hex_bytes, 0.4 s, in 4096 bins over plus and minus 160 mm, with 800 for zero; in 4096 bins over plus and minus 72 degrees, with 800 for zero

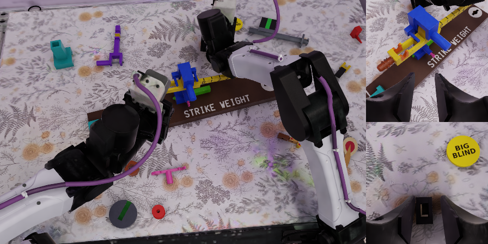R 91 790 634, 8 50 86, 100 1 -10, 36. L -47 630 327, 46 32 83, 87 0 -49, 26. Camera 813, -1 91 42, 100 1 0

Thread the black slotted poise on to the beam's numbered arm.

7FD8007FF8017FD7FDFFF800800800800800800AFD
